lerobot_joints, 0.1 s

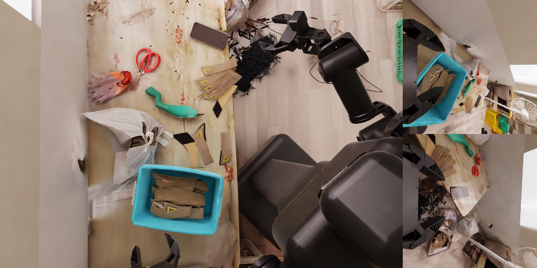R joints 9 -8 -17 -116 10 44 40, 472 -339 172, 79 21 -57, 26 -97 1, 94. L joints 38 9 58 -140 6 41 -70, 256 440 293, 74 -30 -59, -38 -93 0, 94. Camera 338 124 1190, 3 -3 -100, -72 -70 0
{"right_j1.pos": 9.5, "right_j2.pos": -8.3, "right_j3.pos": -17.1, "right_j4.pos": -116.0, "right_j5.pos": 10.2, "right_j6.pos": 44.5, "right_j7.pos": 39.8, "right_grip.pos": 100, "left_j1.pos": 38.1, "left_j2.pos": 8.9, "left_j3.pos": 58.0, "left_j4.pos": -140.0, "left_j5.pos": 5.5, "left_j6.pos": 41.3, "left_j7.pos": -69.8, "left_grip.pos": 100}

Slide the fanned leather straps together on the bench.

{"right_j1.pos": 10.4, "right_j2.pos": -5.3, "right_j3.pos": -17.5, "right_j4.pos": -115.4, "right_j5.pos": 9.4, "right_j6.pos": 42.0, "right_j7.pos": 37.8, "right_grip.pos": 58, "left_j1.pos": 38.1, "left_j2.pos": 8.9, "left_j3.pos": 58.0, "left_j4.pos": -140.0, "left_j5.pos": 5.5, "left_j6.pos": 41.3, "left_j7.pos": -69.8, "left_grip.pos": 100}
